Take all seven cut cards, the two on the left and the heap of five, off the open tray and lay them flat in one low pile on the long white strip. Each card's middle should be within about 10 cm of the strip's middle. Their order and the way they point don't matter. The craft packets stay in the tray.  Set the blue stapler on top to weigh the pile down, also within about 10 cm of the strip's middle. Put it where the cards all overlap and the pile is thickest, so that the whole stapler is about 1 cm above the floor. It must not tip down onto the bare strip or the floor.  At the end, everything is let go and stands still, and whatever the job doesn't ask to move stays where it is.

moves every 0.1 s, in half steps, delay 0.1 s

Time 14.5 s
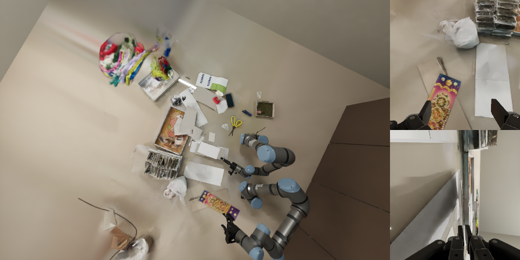C587 R566837193419528552477404515011 L547755087453588508515499599088

R509552496492500486500
R508552495492500486500
R506552497492500486505
R505552499492500486506
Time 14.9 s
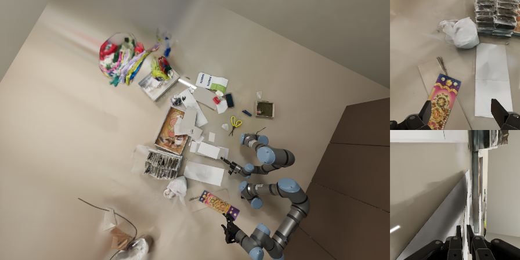C587 R567843192421534551472406519013 L547755087453588508515499599088

R505552499492500486505
R505544499490500482507
R508534498488500481506
R508522498485500475506
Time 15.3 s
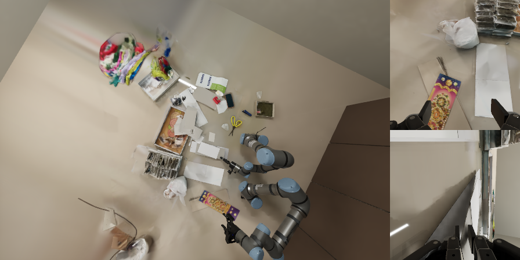C587 R567849191423540550466409522017 L547755087453588508515499599088

R509512496481500473505
R511504493481500470506
R514500492479500469505
R526498483481500473506
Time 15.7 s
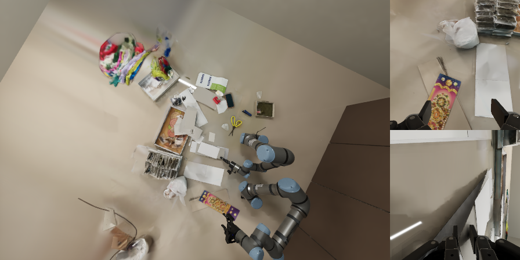C587 R568850191428552547456414528022 L547755087453588508515499599088

R538498476485500475505
R549498468487500478506
R555498465488500481505
R543498470492500486500
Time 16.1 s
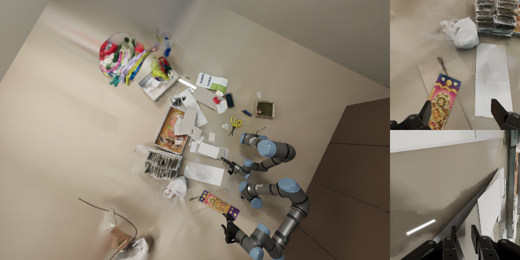C587 R572850189435562543448422534027 L547755087453588508515499599088

R531498479493500491500
R519500488496500495500
R510500492
R505500496
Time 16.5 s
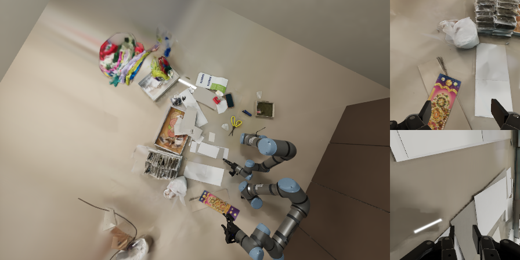C587 R576850186437566541444425536030 L547755087453588508515499599088

hold
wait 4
R496476507
R494452515502496501500
R484410530501492503500
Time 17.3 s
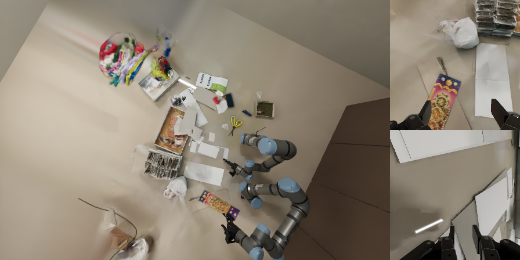C587 R577849186438567540444426537030 L547755087453588508515499599088

R474374545501490503500
R438370566502486504500
R403376585501484505500
R368410598501484505500
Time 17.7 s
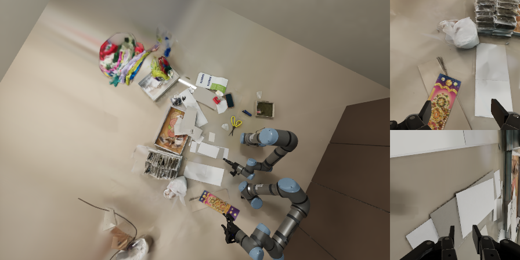C587 R574837190435566538443425534030 L547755087453588508515499599088

R343442609503482506500
R330468622503482506500
R326482634503482506500
R331490649503482506500
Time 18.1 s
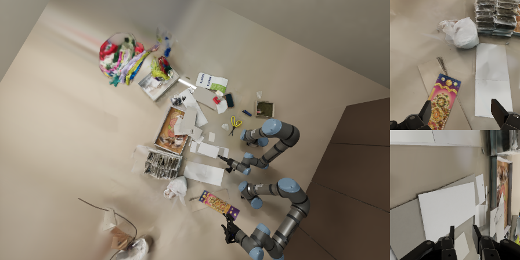C587 R556828201432565533442424530030 L547755087453588508515499599088

R338494660505482508500
R355496674505482508500
R369498685505482508500
R392498699504480509500
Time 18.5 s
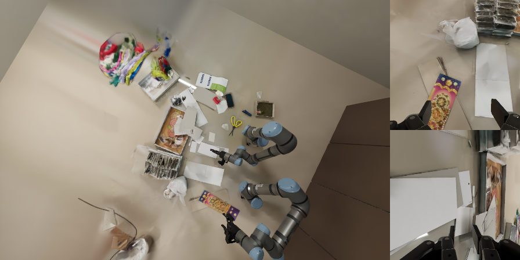C587 R536828219428563528442423525030 L547755087453588508515499599088

R408496706502480508500
R429498714502480508500
R445496718504480509500
R462498721504480509500
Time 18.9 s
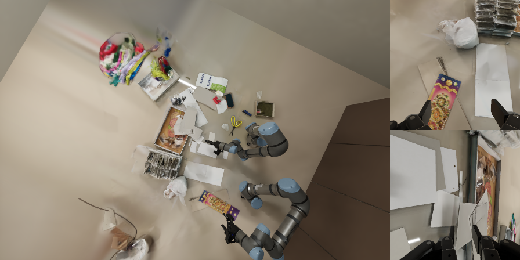C587 R524828243424561522442421520030 L547755087453588508515499599088

R474498724504480509500
R482498726505480508500
R487498727503478506500
R489498726503478506500
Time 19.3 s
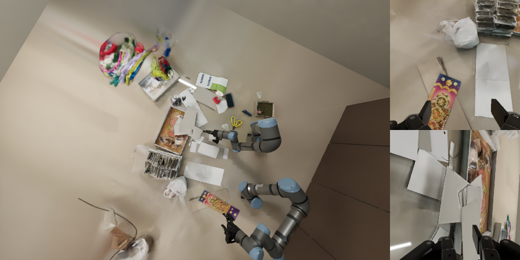C587 R520828269421559517443419514030 L547755087453588508515499599088

R489498726503478506500
R492498725502480508510
R492498725502480508510
R484520707503480506516
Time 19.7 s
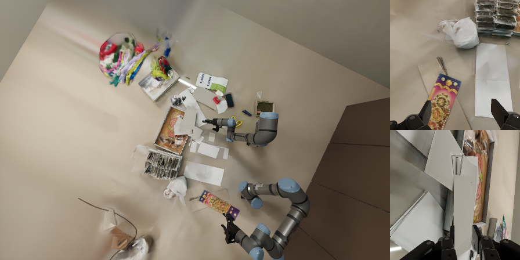C587 R518827295418556510444417508030 L547755087453588508515499599088

R476540686503480506516
R463572636501484505511
R452598593502486504506
R451604555501490503500
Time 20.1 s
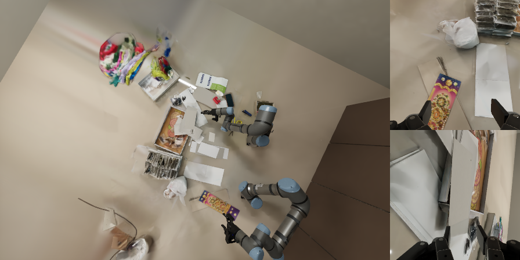C587 R515831317416554504446416503044 L547755087453588508515499599088

R455600529501492503500
R468574516
R480550507
R491528504
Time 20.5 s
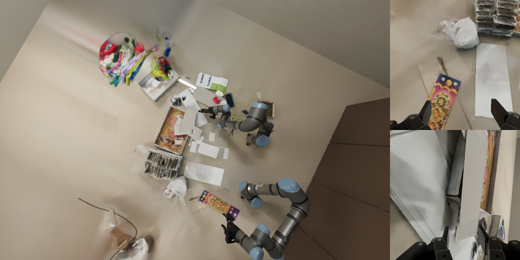C587 R509842322415553500447415500046 L547755087453588508515499599088

R496516502
R499508502
R501506503
R501504503
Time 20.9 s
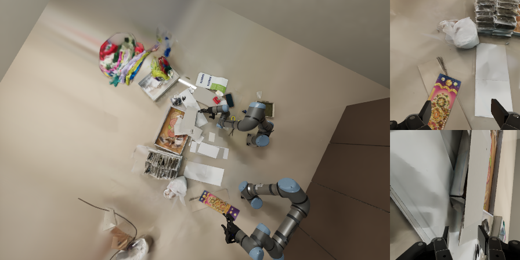C587 R508845322415553500447415500046 L547755087453588508515499599088

hold
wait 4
R485508498
R470518499
R454524499500502500495
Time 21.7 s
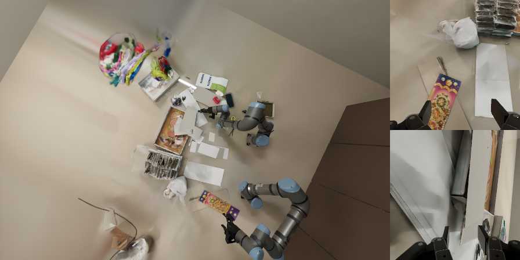C587 R508845323415553500447415500046 L547755087453588508515499599088

R443528499500502500495
R436524499500502500489
R432520497500500500489
R437514497500500500484
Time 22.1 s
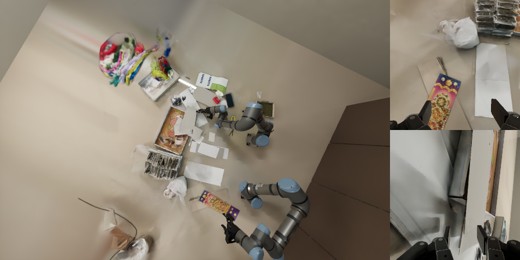C587 R502848323415553501447415500042 L547755087453588508515499599088

R443510499500500500487
R462498498499500502483
R476490497500500504486
R488478497499500506486
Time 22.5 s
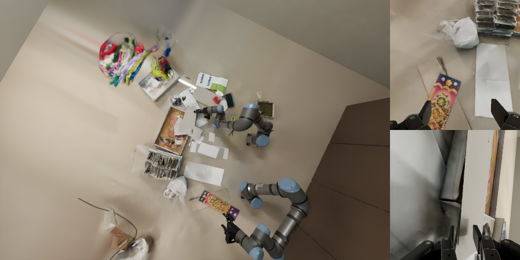C587 R495849323415552501448415500029 L547755087453588508515499599088

R494468499500500507490
R495456497500500512489
R494444499501500514493
R491436499500500516490
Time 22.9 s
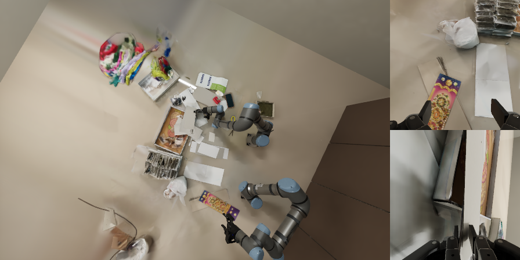C587 R494846323413550501450413501018 L547755087453588508515499599088

R489432498500500516491
R487430499500500516486
R482428499500500519488
R484422500500500516488
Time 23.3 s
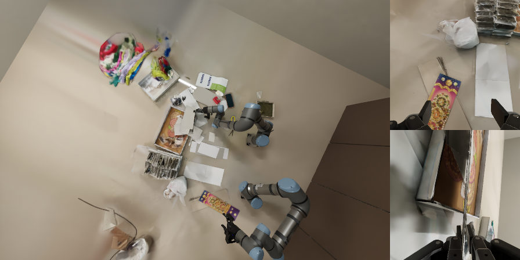C587 R493839322410544501456410501010 L547755087453588508515499599088

R486418501502500513491
R490418501499500509495
R493416500
R496438500
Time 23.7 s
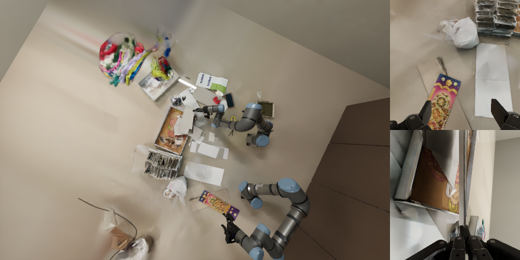C587 R491830323408539501461408500003 L547755087453588508515499599088

R498456499
R500474500
R500484500
R500490500
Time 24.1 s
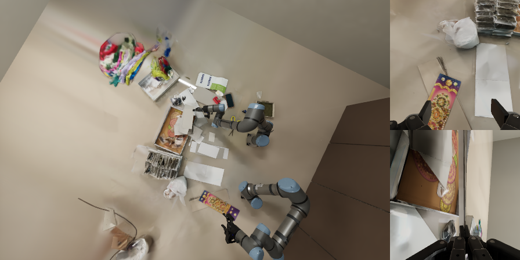C587 R491824323408538501462408501003 L547755087453588508515499599088

R500494500
R500496500
hold
hold
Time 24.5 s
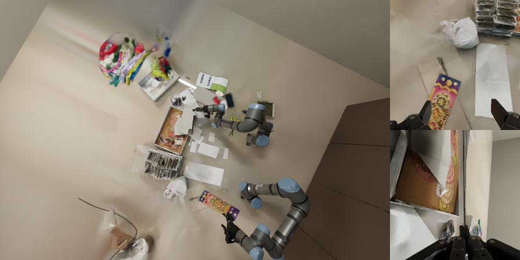C587 R491823323408538501462408501003 L547755087453588508515499599088

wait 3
R509486480502504504497
R519472460502508508497
R534450427501514517497
R547432398503520523497
R559432372503532523497
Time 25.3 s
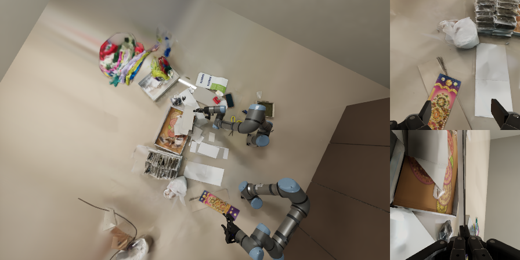C587 R493820319407535504465406501003 L547755087453588508515499599088

R569438352502544520497
R578456341501558514497
R583472336501566510497
R590486332501574505497
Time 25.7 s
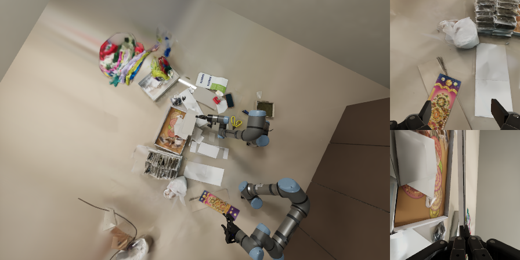C587 R500813302406528520473404505003 L547755087453588508515499599088

R594494330501576503497
R589498341501572503497
R585498353502568501497
R576496368503558502497
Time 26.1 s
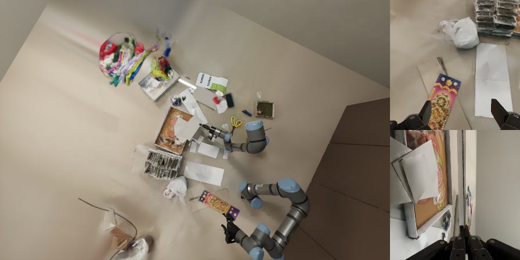C587 R509813282416528547476404514003 L547755087453588508515499599088

R568494382505552503497
R556494398505544503497
R549494410505538503498
R541494419505534503498
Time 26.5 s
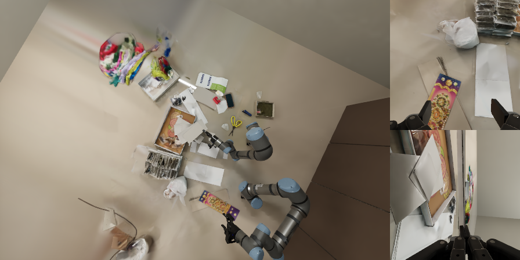C587 R517813267430528566480404519002 L547755087453588508515499599088

R536496428503530502498
R530496446503524502498
R528498445502524501498
R525496454502520501498
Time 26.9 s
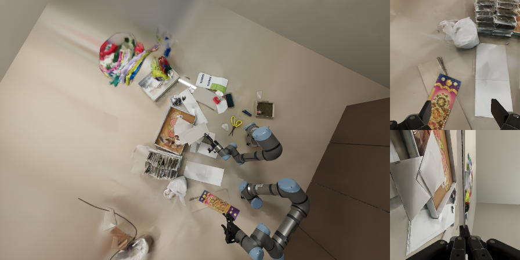C587 R521813259438527574482404520002 L547755087453588508515499599088

R531496448502522501498
R533496440502526501498
R537496434502530501498
R545496420502536501498
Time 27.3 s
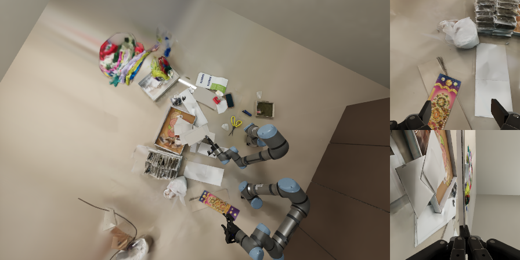C587 R524814253445527579484404522002 L547755087453588508515499599088

R552496408502542501498
R561496390502550501498
R570494374503558502498
R579494354503566502498
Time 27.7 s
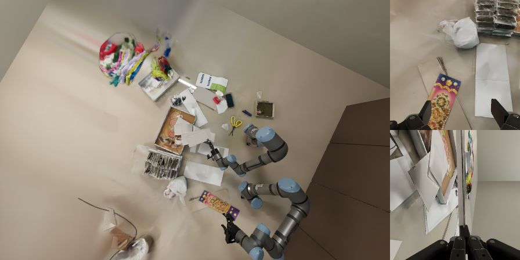C587 R529815243458528586487404525002 L547755087453588508515499599088

R587494342503572502498
R590498332503576502498
R590504328504578500498
R585518332504574500498
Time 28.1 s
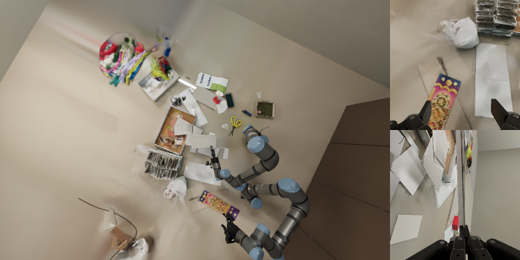C587 R538814225484527595495404527002 L547755087453588508515499599088

R580534341503572499498
R569556360503556499498
R560576380502542501498
R547594400502528501498
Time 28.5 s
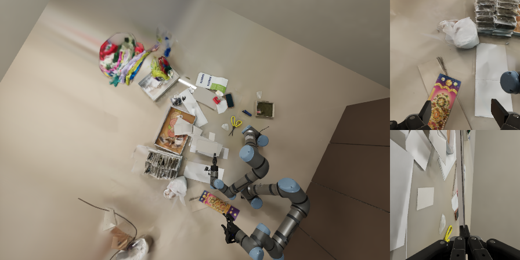C587 R548818207512526596503404526002 L547755087453588508515499599088

R540608417500520500498
R532616431500514500498
R528618440500512500498
R522606455500508500498
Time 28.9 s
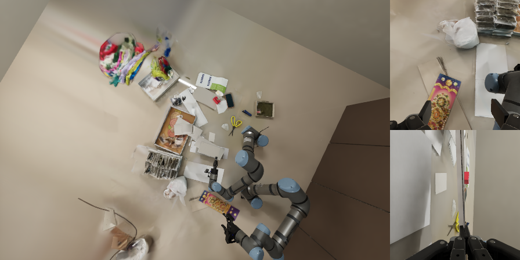C587 R553829196522526594506403525002 L547755087453588508515499599088

R515592467500506500498
R509570477497504501514
R505554484493502500500
R502542489489500503507
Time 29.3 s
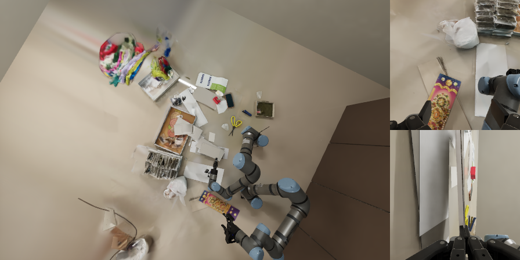C587 R555841192525526593507404526002 L547755087453588508515499599088

R502536492486500504507
R501534494484500504500
R500530496484500504500
R500530496481500505504
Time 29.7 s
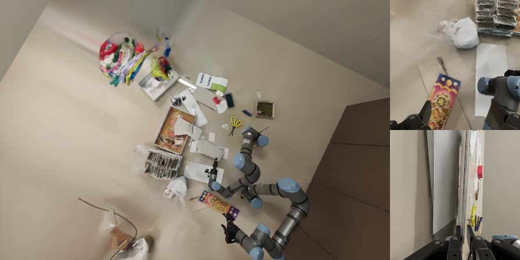C587 R555845190525532592508405531011 L547755087453588508515499599088

R500530496481500505505
R499526497481500505507
R499520497478500506507
R499512497475500506508
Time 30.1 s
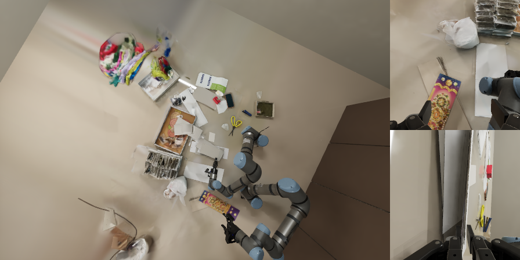C587 R555849190524539589510408538014 L547755087453588508515499599088

R499506495470500508505
R499500495467500508509
R498498492464500509508
R495496481466500510509
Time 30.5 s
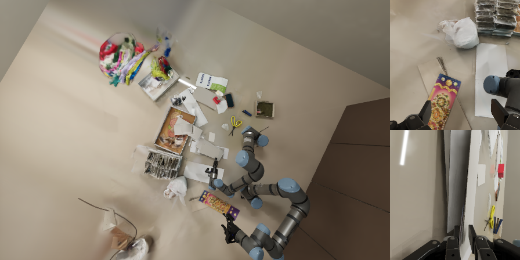C587 R555850189523550584513413548019 L547755087453588508515499599088

R492496470469500509507
R489496456473500507508
R485496447475500506506
R489498456481498505500
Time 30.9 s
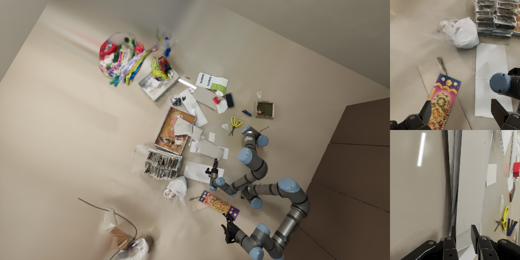C587 R554849186521561576516421559026 L547755087453588508515499599088

R492498467486498504500
R494498478492498502500
R497498489
R500500493
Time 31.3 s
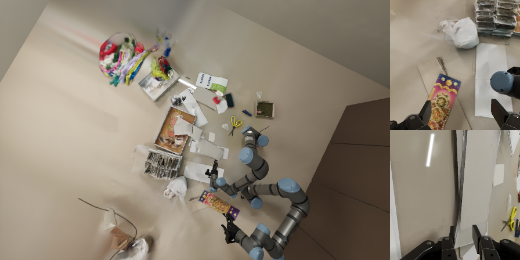C587 R553849182519566572517425564030 L547755087453588508515499599088

R500500496
hold
hold
hold
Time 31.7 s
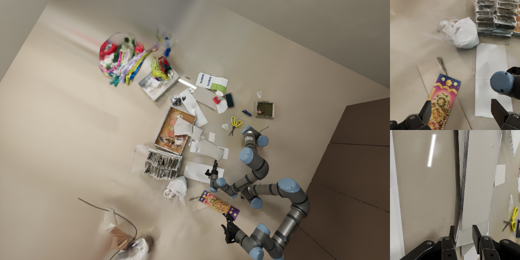C587 R553849181519567572517426565030 L547755087453588508515499599088

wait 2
R495476509503498499500
R489452514503494499500
R478410529504488500500
R467376541506484501500
R444370571512468503500
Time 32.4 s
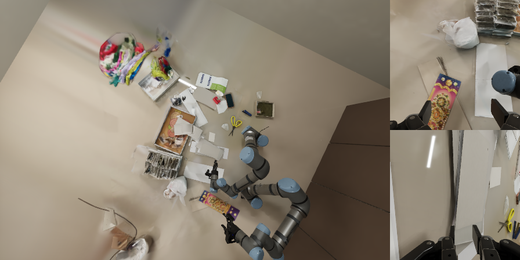C587 R552844183517566573516425565030 L547755087453588508515499599088

R421374598516452505500
R400408626522436506509
R384438650526424506509
R371464663531416507514
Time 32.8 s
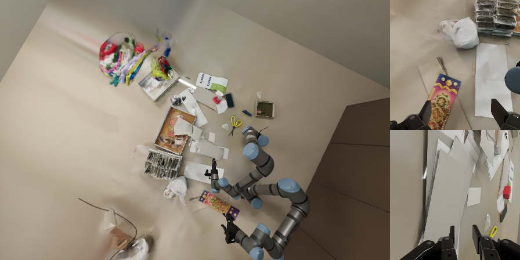C587 R543829193503562578506422562030 L547755087453588508515499599088

R365480669533412508514
R363490672533410508515
R363494672533408508510
R377514657531418507510
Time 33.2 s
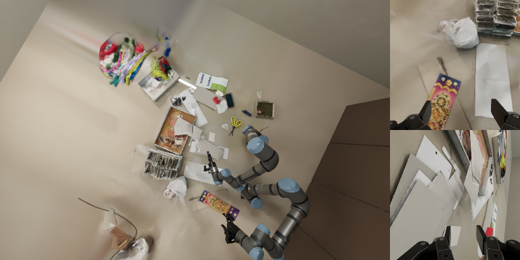C587 R527827212471553580487415551043 L547755087453588508515499599088

R392530643528430507508
R424528609522450506505
R439554592518464506500
R449578582514474504500
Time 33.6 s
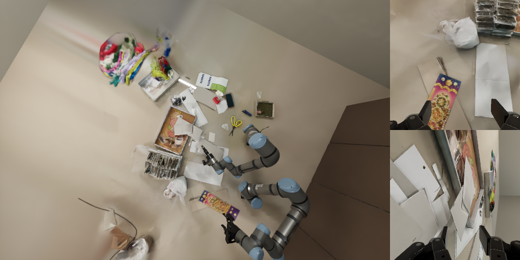C587 R513830227447544573476410537051 L547755087453588508515499599088

R459586566510480503500
R467588555508486502500
R479566539504490500500
R487544525504494500500
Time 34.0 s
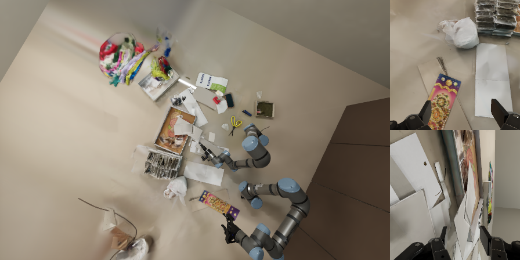C587 R507839235440540569474408531052 L547755087453588508515499599088

R495526516
R499514509
R500508507
R501506505
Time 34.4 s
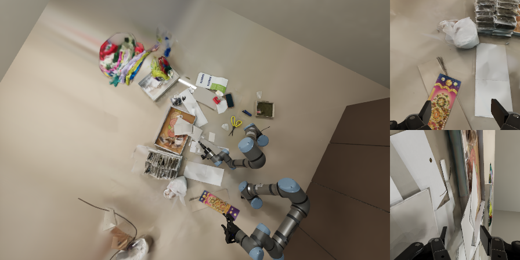C587 R506843237438539568474408529052 L547755087453588508515499599088

R501504505
hold
hold
hold
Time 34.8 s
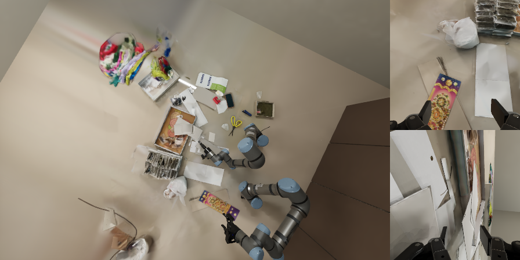C587 R506843238438539568474408529052 L547755087453588508515499599088

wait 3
R489510507
R477522519
R466528531500502500495
R459530538498502499495
R455524545498502499491
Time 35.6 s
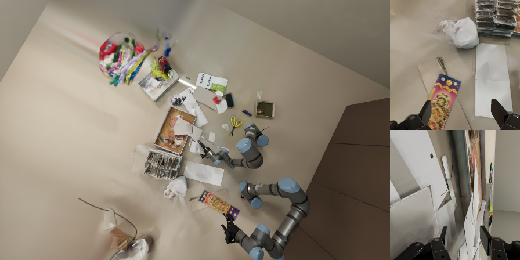C587 R504845240439539569474408528052 L547755087453588508515499599088

R453518549497500501491
R452512550499500502490
R451510552499500502493
R462508540500500500482
